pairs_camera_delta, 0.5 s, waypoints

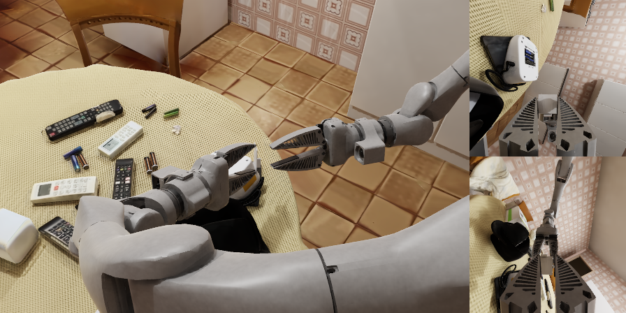R 90 -2 940, -94 20 -28, -7 -91 -41, 35. L 30 7 956, 58 -30 76, -3 -93 -35, 50. Camera 865, 0 -66 -75

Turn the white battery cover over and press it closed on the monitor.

R: position x=+38 y=-44 z=+42 rotation rx=+3.2 ry=-0.7 rz=-4.4 grip=+77 | L: position x=-18 y=-13 z=+13 rotation rx=-7.8 ry=-10.7 rz=+8.8 grip=-3
